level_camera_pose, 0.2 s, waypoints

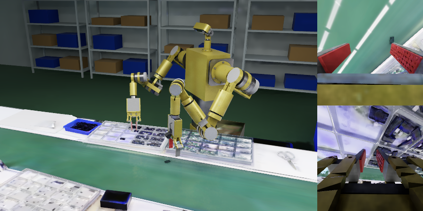R -162 803 1757, 3 87 -48, 100 -2 4, 25. L 82 757 1357, 0 100 1, -34 -1 94, 83. Camera 870, 0 34 94, 100 0 0
R459701689503587452600498504025 L520689589500600501466499594083

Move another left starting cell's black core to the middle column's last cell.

R470703701512587453598498522027
